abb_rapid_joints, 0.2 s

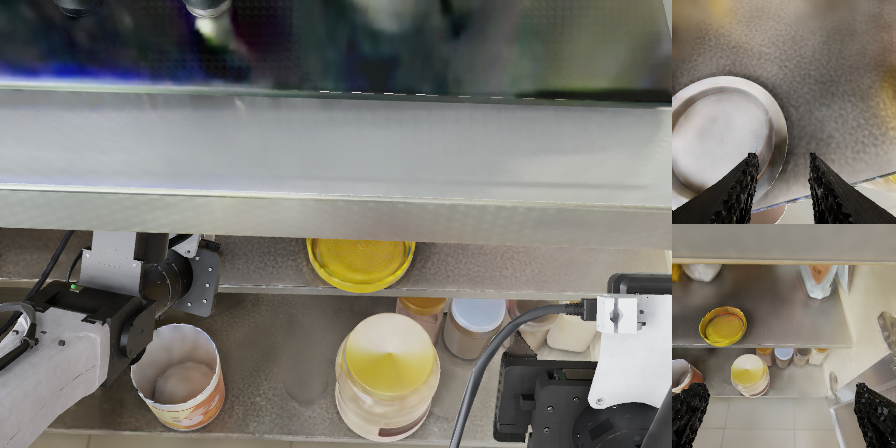R joints -19 51 65 -49 -16 -11, 272 -235 552, 84 0 -55, 0 -100 0, 94. L joints -11 103 63 -6 1 2, 463 93 335, 68 -17 -72, -24 -97 0, 35. Camera 35 -69 1099, 52 2 -85, 3 -100 0
T_ROB_R: MoveAbsJ [-18.9,50.7,65.3,-49.0,-16.0,-11.3], vmax, fine, tool0;
T_ROB_R: g_MoveTo 94.0;
T_ROB_L: MoveAbsJ [-11.0,102.8,62.6,-5.7,1.3,2.2], vmax, fine, tool0;
T_ROB_L: g_MoveTo 35.4;

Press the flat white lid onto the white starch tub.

T_ROB_L: MoveAbsJ [-10.2,104.6,65.6,-8.0,2.9,3.2], vmax, fine, tool0;
T_ROB_L: g_MoveTo 34.3;
